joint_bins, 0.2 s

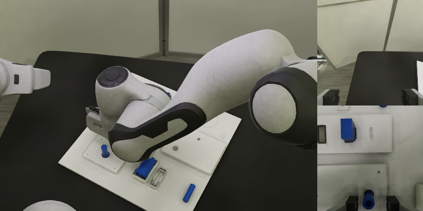R joints 15 49 33 -104 -38 139 140, 432 212 34, -2 -1 -100, -42 -91 2, 33. L joints 95 36 -58 -126 119 185 -24, 518 481 209, 71 0 -71, 0 -100 0, 76. Camera -125 64 955, 61 5 -79, 9 -100 0

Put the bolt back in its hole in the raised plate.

128 128 128 128 128 128 128 111 128 128 128 128 128 128 128 255
